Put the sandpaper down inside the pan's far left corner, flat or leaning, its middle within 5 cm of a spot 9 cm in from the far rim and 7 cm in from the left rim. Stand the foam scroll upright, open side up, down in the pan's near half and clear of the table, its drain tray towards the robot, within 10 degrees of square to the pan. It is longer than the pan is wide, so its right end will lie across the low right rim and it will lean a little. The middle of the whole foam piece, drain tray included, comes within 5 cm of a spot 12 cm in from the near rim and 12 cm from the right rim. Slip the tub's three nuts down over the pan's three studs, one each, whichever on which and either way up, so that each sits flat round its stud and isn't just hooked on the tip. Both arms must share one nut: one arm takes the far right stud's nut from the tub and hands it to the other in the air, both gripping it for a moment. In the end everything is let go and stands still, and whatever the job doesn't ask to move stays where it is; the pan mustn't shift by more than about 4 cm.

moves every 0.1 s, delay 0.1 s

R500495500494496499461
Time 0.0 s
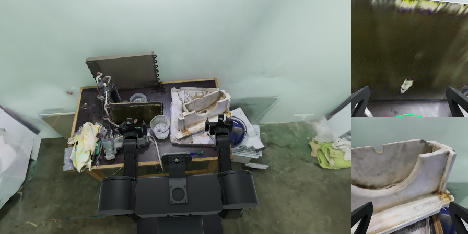C560 R554763399498535594600497503099e570774284 L439764396496536593600500504099e431775279

R498488500489491498461
R502469504487485495475
R503458505483482494495
R506455506482481492500
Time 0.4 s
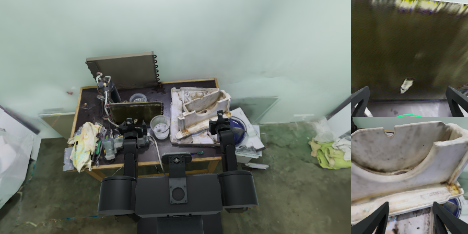C560 R553761397483562576597498523059e580769295 L439764396496536593600500504099e431775279

R503457506481480493500
R500467510483479491500e572440559
R496478515485477490500e586414556
R502495516487474481500
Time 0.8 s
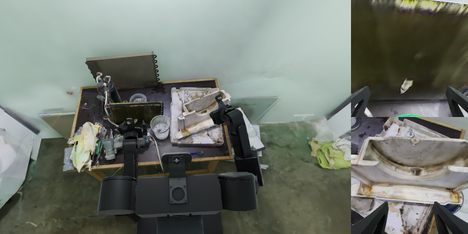C560 R549746398467581549583500555059e598752319 L439764396496536593600500504099e431775279

R495499523491474483500
R477504526490472489500e505447553
R484505527491472485500e500442553
R495502529493474484500
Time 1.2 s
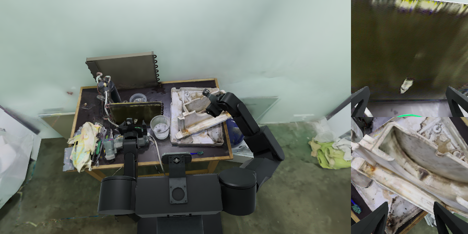C560 R542746406470592527551492586059e609726340 L439764396496536593600500504099e431775279

R492502529492474486500
R485504529492473486500e471444552
R481503530492472485500
R484501529492474486500
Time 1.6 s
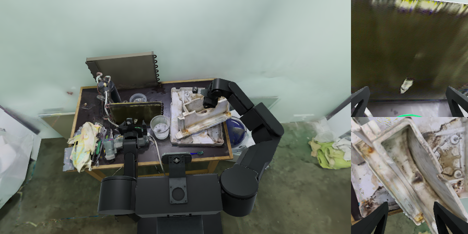C560 R536746415482598508506493600059e598705358 L439764396496536593600500504099e431775279

R486502530492475486500
R489502527494478487500
R491500527495482488500
R495506518496490492500e450479518
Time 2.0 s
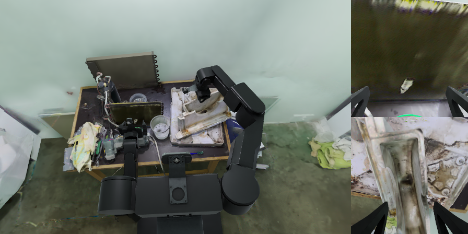C560 R529747423498600495467504594059e577691372 L439764396496536593600500504099e431775279

R500510514498497494500
R505511506499498497500
R505513505
R499509500
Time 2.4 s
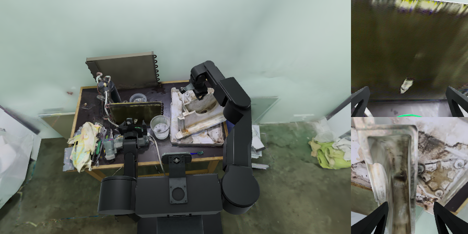C560 R529750428505600496464506593059e566688376 L439764396496536593600500504099e431775279

R498507498
R499502499
R499500500
R498499500
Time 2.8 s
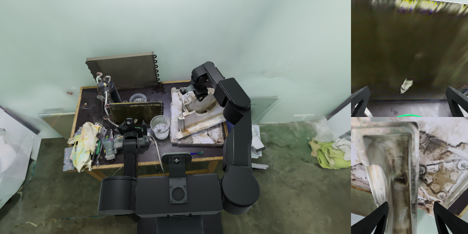C560 R529753427504600494465507593059e565688376 L439764396496536593600500504099e431775279

R498498501
R498498501
R500498501
R500498501
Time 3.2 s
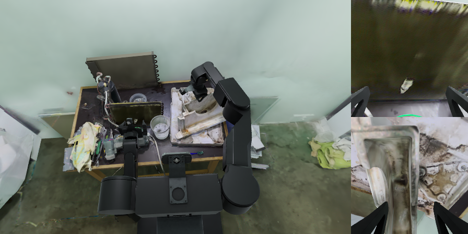C560 R529753426504600493464508593059e565688376 L439764396496536593600500504099e431775279

hold
hold
hold
R501510500500500500481
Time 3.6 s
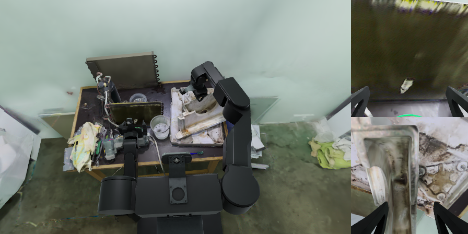C560 R529753427504600494464507593059e565688376 L439764396496536593600500504099e431775279

R502521500500500501481
R496528497498500504490
R496535494497500502500
R494530494
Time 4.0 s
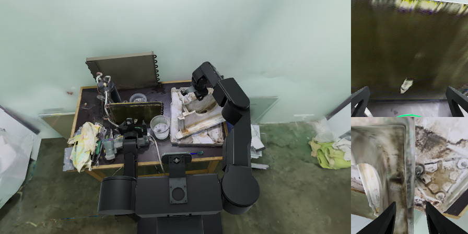C560 R531760429506600496464506593039e564690376 L439764396496536593600500504099e431775279

R493523494497500503500
R497513496
R498507496
R498506496
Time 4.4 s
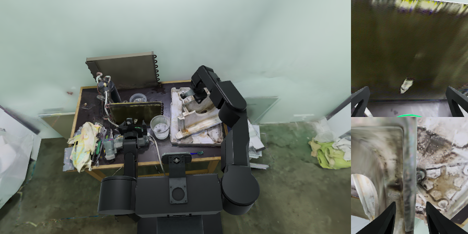C560 R530764428504600495463506593039e563693376 L439764396496536593600500504099e431775279

R498506496e500500500
R499506496
R501505497
R499502498
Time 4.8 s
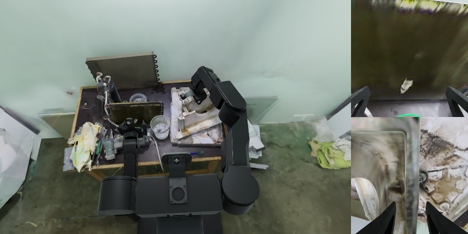C560 R529765427504600494463507593039e563693376 L439764396496536593600500504099e431775279

hold
R499502498
R500502499
R500502499
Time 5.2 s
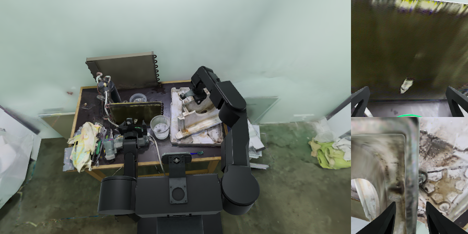C560 R529765427503600494463507593039e563693376 L439764396496536593600500504099e431775279

R501502499
R501502500
hold
hold
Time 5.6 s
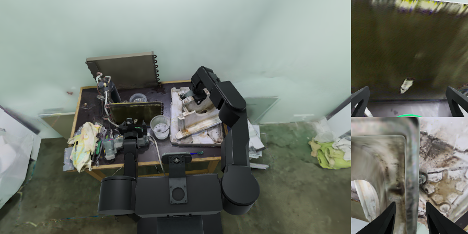C560 R529766427503600494463507593039e563693376 L439764396496536593600500504099e431775279

hold
R500500500500500500461
R500500500500500500461
R500500499500500500476
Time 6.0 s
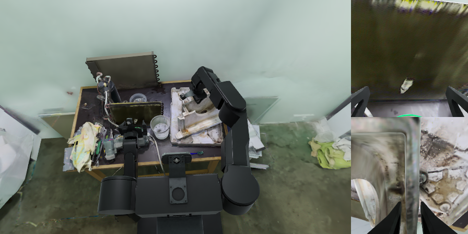C560 R529766427503600493463507593010e563693376 L439764396496536593600500504099e431775279

R500500500501500500490
R500500500500500500490
R500500500500500500490
hold
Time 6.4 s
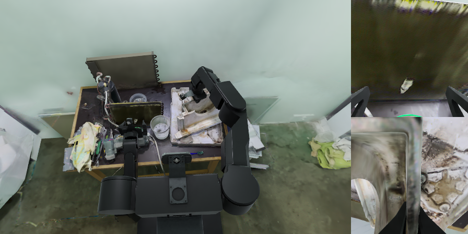C560 R529766427503600494464507593011e563693376 L439764396496536593600500504099e431775279

hold
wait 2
R501489500
R502478500
R518476506503506498490
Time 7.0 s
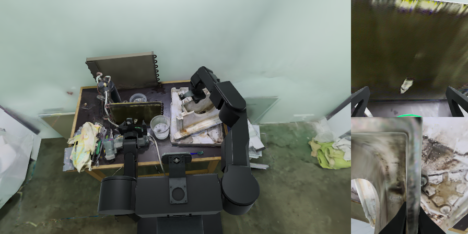C560 R527765425502600491464509593010e564691375 L439764396496536593600500504099e431775279

R532473512505512498490
R552480513506518496490e532472492
R558490513506523497490e537481489
R553496509505518496490
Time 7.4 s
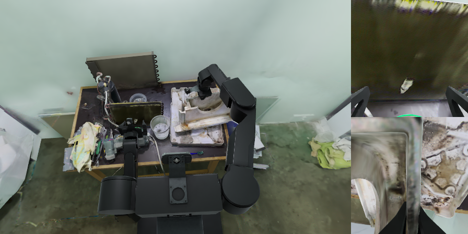C560 R543760430503600497489504599010e572686374 L439764396496536593600500504099e431775279

R538498507504515499490
R515505504502507500490
R501512501
R497514501
